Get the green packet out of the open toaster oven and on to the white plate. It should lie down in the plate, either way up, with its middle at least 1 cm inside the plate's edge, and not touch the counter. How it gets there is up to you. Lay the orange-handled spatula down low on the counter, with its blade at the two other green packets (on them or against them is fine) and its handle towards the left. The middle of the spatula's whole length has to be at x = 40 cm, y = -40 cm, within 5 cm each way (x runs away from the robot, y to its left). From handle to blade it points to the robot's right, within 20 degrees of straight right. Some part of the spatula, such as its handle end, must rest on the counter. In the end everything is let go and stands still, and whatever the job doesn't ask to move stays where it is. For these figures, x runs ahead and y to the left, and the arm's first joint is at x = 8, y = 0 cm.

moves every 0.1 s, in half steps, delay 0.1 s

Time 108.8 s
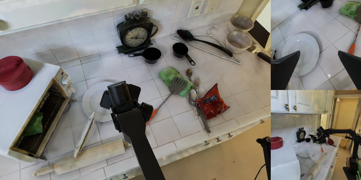C561 R486661328494575566595524482086

R336514507525430504500
R332512491528428505500
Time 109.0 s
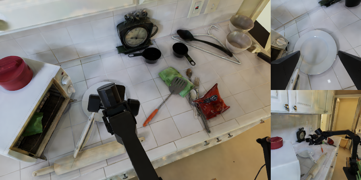C561 R470663330476569568596527506086

R335510476531428506500
R341506461533428506500
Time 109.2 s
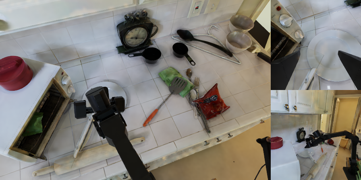C561 R453665330457562566590527533086

R353502447536432507500
R366502437536438507500
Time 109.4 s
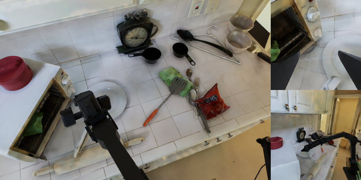C561 R437665326440553560578525557086

R383502430536442507500
R401498430533450506500
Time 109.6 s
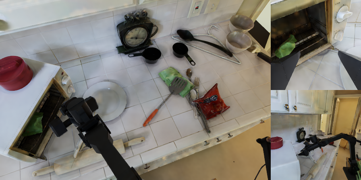C561 R424666320426544551563519575086

R419500433529456507500
R437498441525466507500
